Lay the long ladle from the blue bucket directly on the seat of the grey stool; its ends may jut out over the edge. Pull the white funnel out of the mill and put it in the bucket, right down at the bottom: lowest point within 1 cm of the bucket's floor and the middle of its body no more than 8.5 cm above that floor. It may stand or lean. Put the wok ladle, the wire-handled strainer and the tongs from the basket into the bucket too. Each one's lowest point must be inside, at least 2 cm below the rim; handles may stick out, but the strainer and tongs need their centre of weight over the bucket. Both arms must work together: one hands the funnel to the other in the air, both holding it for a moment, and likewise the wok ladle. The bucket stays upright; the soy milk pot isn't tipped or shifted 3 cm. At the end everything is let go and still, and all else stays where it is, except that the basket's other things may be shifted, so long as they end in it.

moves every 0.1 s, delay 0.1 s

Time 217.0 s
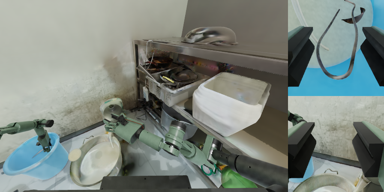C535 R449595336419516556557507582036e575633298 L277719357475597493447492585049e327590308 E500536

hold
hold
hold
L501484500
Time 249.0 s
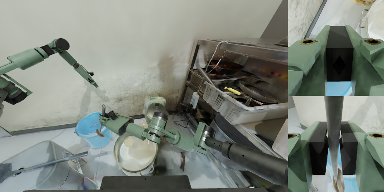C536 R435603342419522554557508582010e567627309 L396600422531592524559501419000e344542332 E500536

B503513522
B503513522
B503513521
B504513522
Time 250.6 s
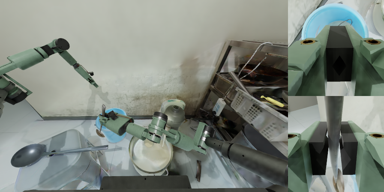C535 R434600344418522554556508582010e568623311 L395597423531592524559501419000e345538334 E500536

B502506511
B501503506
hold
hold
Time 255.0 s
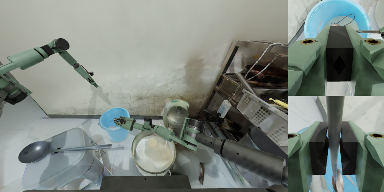C535 R430668395413522545532456584010e554612311 L399594424531592524559501419000e347536334 E500536

R499511500
R499514499e491507498
R499510499
R500511500
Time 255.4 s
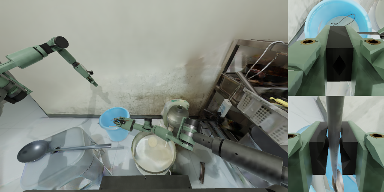C536 R428673391413522545532456584010e547612306 L396595419531592524559501419000e345538329 E500536

R499511500 L500498500
R499513500
R499512500 L500497500
R500511499 L500497500
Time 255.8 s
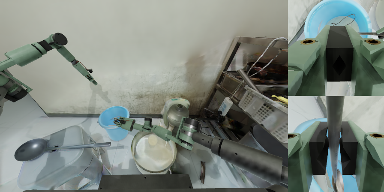C536 R428673395413521545532456584010e547611310 L397591424531592524559501420000e347536334 E500536

R500509499 L500496500
R500509500 L500495500
R500508500 L500496500
R499507500 L500497500
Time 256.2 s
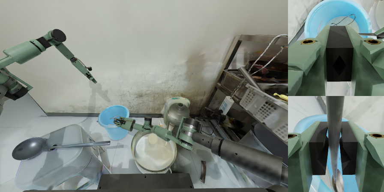C535 R429673396413522545532456584010e549612311 L398588424531592524560501420000e349535334 E500536

R499506500e503511500 L500496500
R500506500 L500497500
R500506499500500501490 L500497500
R500506500 L500498500
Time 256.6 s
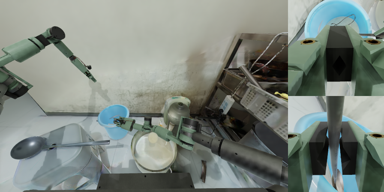C535 R432671397413521545532456584010e552611313 L401583426531592524559501420000e353532337 E500536

R500505500 L500498500
R500505500 L500498500
R500505500 L500497500
R500505499
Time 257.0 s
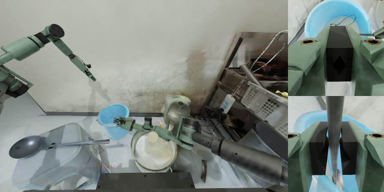C535 R431669400413521546533456583010e550610315 L400580429531592524559501419000e352529340 E500536

R499505500
R499505500
R500505500
R500505500
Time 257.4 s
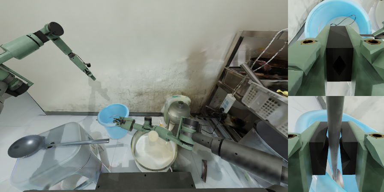C535 R430669400413520545533456583010e550610315 L400578429531592524559501419000e353528340 E500536

R501505500
R501503500
hold
hold
hold
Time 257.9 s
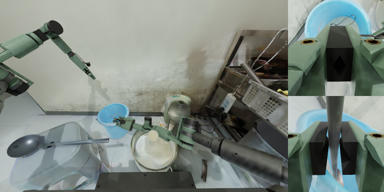C535 R431672393413520545533456583010e551613308 L401580422531592524559501419000e354531333 E500536

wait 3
R499502501
R499504502
R499504502
R499504502
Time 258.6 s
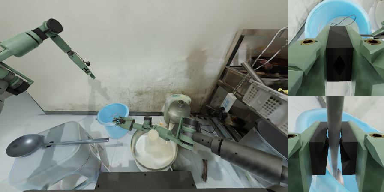C535 R431671394413520545533456583010e551613308 L401579422531592524559501419000e355531334 E500536

R499504502
R499504502
R499504502
R500503502
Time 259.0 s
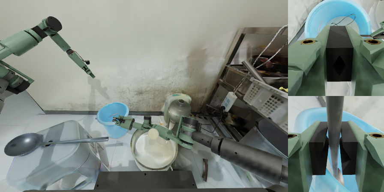C536 R430669394413520545533456584010e551611309 L400576422531592524559501419000e356528333 E500536

R500503502
R499504502 L500498500
R499504502
R499504503
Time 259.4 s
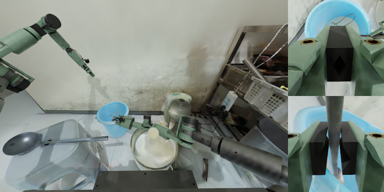C536 R429669396412520544532457584010e552612312 L400575423531592525560501420000e358528334 E500536

R499504503 L500498499
R499505502
R499504502 L500498500
R499503502 L500498500
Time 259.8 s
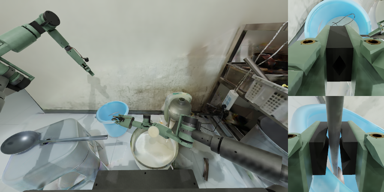C536 R425662399413520544533457584010e547605314 L396567425531592524559501420000e354521337 E500536

R500501501501500500524 L500497500
R500500501501500500524 L500497500
R500501501500500499521 L500498500
R500501500500500500506
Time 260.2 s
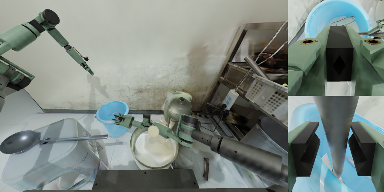C535 R429667398414521546534457584032e549609311 L400570423531592524559501419000e358525335 E500536

hold
hold
hold
hold
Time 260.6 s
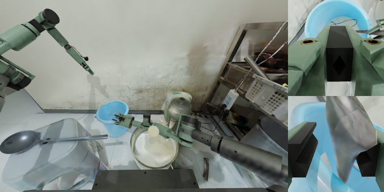C535 R429666398413520546533456583032e550610311 L400570423531592524559501419000e358524335 E500536

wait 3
R499498500e502502501
R498493499500500502500e508505502
R499487498500500505500e514509504
R500481495500500507500e522513505
R501477492499500508500e528517505
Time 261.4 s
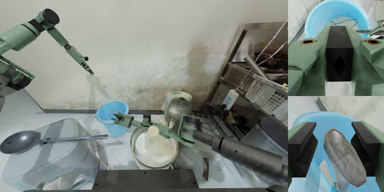C535 R427660396412514545536458583032e556613312 L400569423531592524559501419000e358524336 E500536

R505475488499500508500e532518504
R507473483499499509500e535519502
R512475480498499508500e536519500
R513477477497498507500e536518499
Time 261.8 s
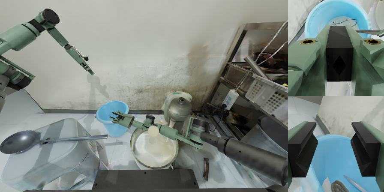C535 R429648388410504544540465585032e569620313 L400569423531592524559501419000e358524336 E500536

R514479475497498507500e533515498
R513483477498498505500e528512498
R511489481498498504500e521509497
R507495489e512506498
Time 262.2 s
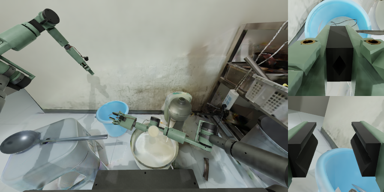C535 R434639378409497540539471587032e580625313 L400569423531592524559501419000e358524336 E500536

R502499496e505502499
R501500500
hold
hold
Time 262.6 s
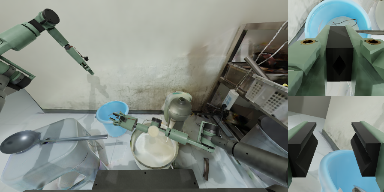C535 R435639377409497540540471587032e583627312 L400569423531592524559501419000e358524336 E500536

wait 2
R503501502497501501500e502502498
R513502508492505503500e508507494
R528503515486509505500e517513488
R543506521479512508500e525517483
